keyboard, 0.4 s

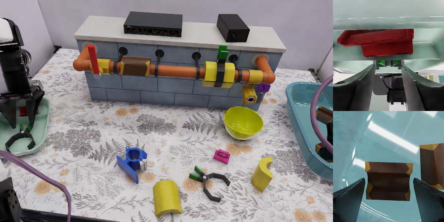R 480 486 370, -22 80 55, 94 2 35, 83. L -396 488 446, 10 90 -42, 97 0 22, 46. Camera 519, 3 69 72, 100 -4 0

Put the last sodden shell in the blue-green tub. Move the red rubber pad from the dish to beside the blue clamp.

R> d1 r77 s10 i1 l1 L> r25 w1 i1 j1
